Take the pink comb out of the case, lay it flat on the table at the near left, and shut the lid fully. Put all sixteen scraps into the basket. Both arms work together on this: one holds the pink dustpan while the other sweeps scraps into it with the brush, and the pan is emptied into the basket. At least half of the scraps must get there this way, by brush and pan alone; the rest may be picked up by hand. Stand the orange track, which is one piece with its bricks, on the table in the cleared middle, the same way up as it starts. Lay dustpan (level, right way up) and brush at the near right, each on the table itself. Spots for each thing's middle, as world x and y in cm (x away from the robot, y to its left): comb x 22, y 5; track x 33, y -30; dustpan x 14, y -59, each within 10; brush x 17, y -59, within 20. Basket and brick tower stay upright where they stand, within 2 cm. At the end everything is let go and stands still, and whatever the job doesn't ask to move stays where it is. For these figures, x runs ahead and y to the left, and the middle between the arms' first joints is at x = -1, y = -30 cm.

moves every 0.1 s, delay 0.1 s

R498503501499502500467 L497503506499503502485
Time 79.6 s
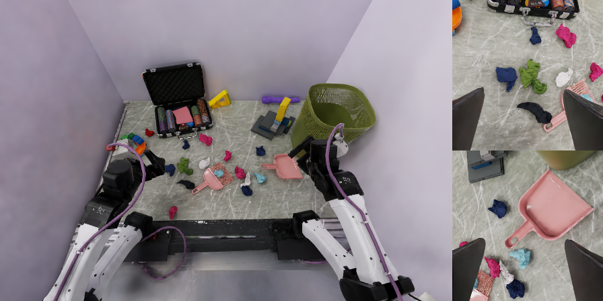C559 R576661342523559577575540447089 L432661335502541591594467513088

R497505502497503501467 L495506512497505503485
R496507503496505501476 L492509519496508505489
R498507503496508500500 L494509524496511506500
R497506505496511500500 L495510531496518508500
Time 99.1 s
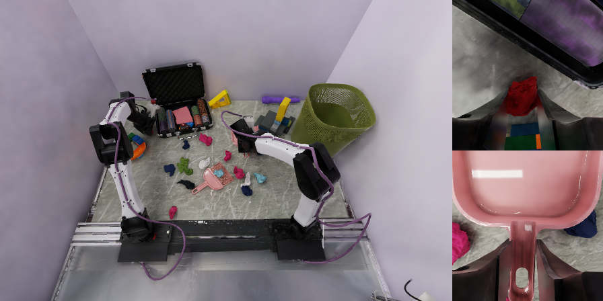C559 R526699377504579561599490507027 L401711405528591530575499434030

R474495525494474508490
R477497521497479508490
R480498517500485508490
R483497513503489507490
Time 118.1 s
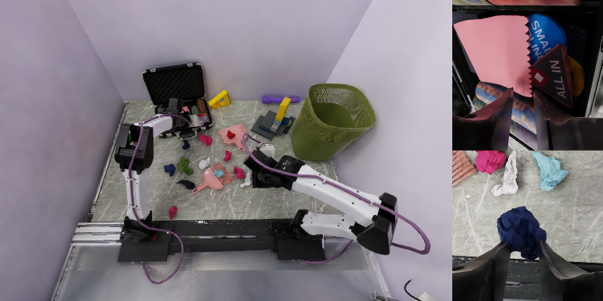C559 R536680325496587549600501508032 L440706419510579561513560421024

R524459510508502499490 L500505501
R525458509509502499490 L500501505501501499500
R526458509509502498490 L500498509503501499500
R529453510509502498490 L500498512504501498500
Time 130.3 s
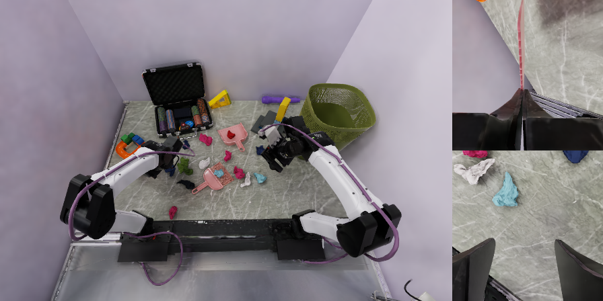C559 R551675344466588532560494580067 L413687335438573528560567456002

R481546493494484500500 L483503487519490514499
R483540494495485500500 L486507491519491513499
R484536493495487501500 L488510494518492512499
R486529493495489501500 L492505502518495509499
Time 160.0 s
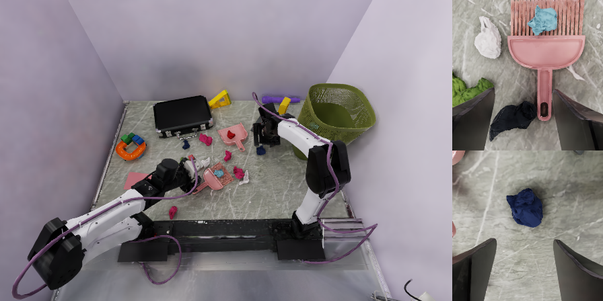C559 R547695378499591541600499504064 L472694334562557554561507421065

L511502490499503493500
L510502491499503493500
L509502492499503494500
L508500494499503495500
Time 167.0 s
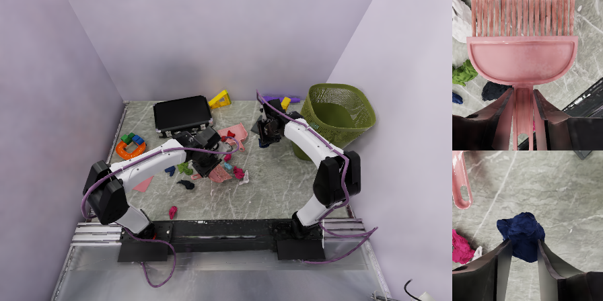C559 R546682373489588546598501521029 L482685334524596515564496424022

R493447491509499501490 L519482492490483494490
R493447489509500501490 L526481495491481490490
R495453490508500501490 L527483498493484489490
R494445490510500502490 L532482499493482488490
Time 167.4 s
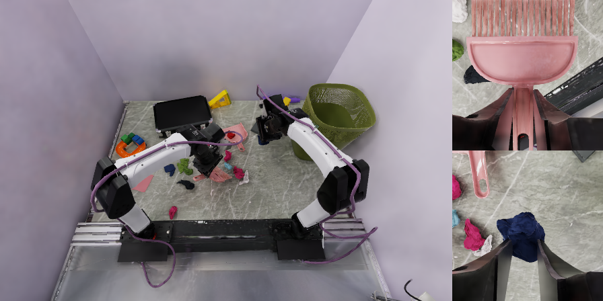C559 R543672371487586549597501525029 L484681332521597509576489436022

R494441489511500502490 L534482499492481488490
R496450491509501501490 L532484501494484489490
R494446489510501502490 L533484501493483488490
R495444487510501502490 L534484500491481488490
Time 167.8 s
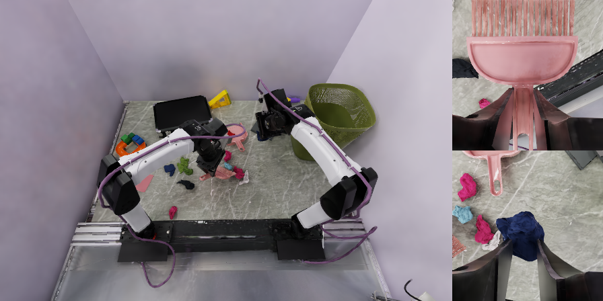C559 R540661369484582554596500528014 L489678332523597505586482451022

R497452489509502502500 L531485501493484488490
R497446488510501502500 L534485501492483488490
R499444486511501502500 L535484500491481488490
R500500500500500500500 L500500500500500500490
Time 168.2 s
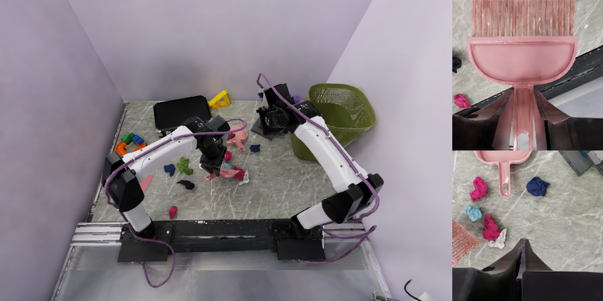C559 R538651367482579558595500530000 L493677331526596501592475468022

R500500500500500500500 L500500500500500500490
R502508501 L497501499501503500490
R499494502 L503497501502501498490
R499489502503500501500 L506497503503501496490
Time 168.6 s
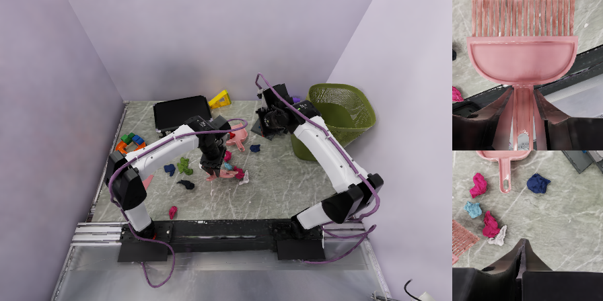C559 R538652366483580557595499531000 L492677330523597498593477473022

R499489502503500501500 L507497504503501496490
R499489502503500502500 L508496505503501495490
R499489502503500502500 L508496505503501495490
R499494504502501501540 L511495505502499495490
R500498506502502501540 L513494504501497495490
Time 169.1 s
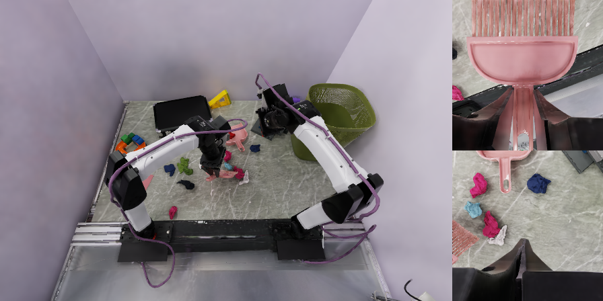C559 R538652366483580557595499531003 L492677330523597498593477473022

R500506509500503501540 L517491504498493494490
R500514511499504501531 L521488503496489493490
R500525515497505501527 L529484504492483492490
R500536518495506500516 L532484502489479492490
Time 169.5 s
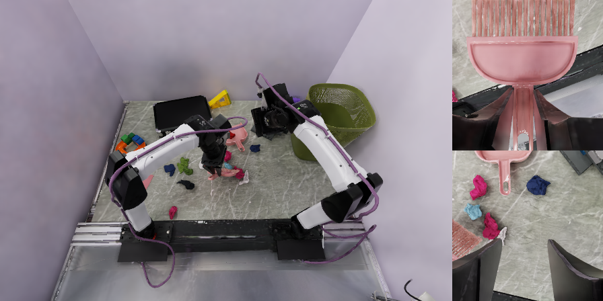C559 R538653367483580557595499530060 L495676331526597499594475478022

R501545520494507500500 L533485501486477493490
R500549521494508501500 L532486498485477493490
R500539518496508501500 L526488497487481495490
R499537518496508502500 L525489497487482495490
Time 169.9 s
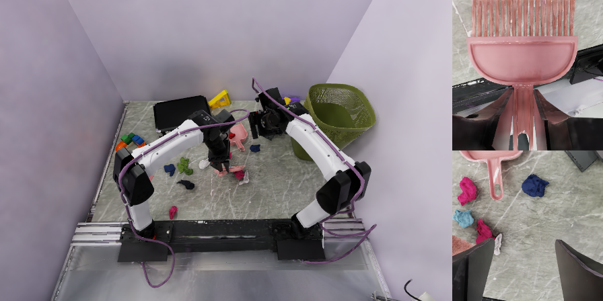C559 R538665372487584552597499526068 L502673333531595496595468499022

R499537520496508502500 L526489498486481495490
R500535517496508502500 L524490498488483495490
R501539516495508501500 L525491498487483495490
R501536514495507501500 L524491498487483495490
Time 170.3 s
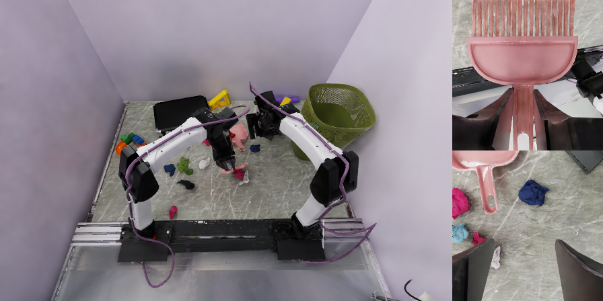C559 R538675377490587549598500520068 L507671333535593493593467518022

R501532513496507501500 L525490499487484495490
R501530511497507501500 L525491499487484495490
R501526509497506501500 L524491499488485495490
R501522507498505501500 L522491498489486495490
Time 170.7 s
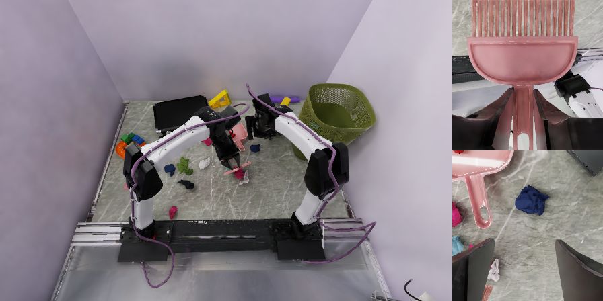C559 R538683380492589546599500516068 L512670334538592490588467535022

R501519506498505501500 L520491499490488495490
R502515504498504501500 L517492499492491496490
R502515503498504501500 L518492500493492495490
R502515502497504501500 L518492500493492496490
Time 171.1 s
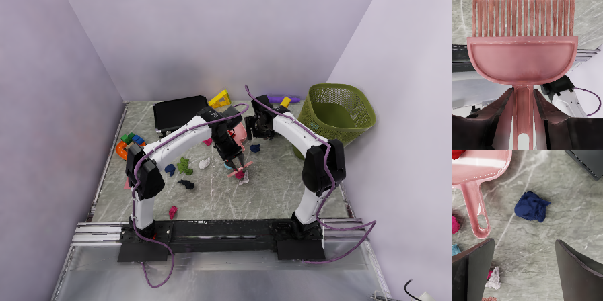C559 R538687382493589545599500514068 L515669333540591487583470546022

R502516503497504501500 L519492500493491495490
R502517502497504500500 L520492501493491495490
R501514502498504500500 L517493500494493495490
R501510502499504501500 L515494501496495496490
